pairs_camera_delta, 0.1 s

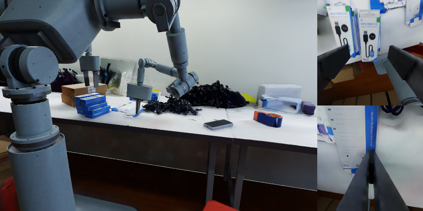R -135 37 1210, -12 94 31, 96 19 -20, 0. L -413 -129 1171, 0 96 27, 82 15 -55, 80. Camera 382, 0 -96 -26

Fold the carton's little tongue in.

R: position x=-2 y=+5 z=+2 rotation rx=+0.0 ry=+0.0 rz=-0.2 | L: position x=+0 y=+0 z=+0 grip=+1
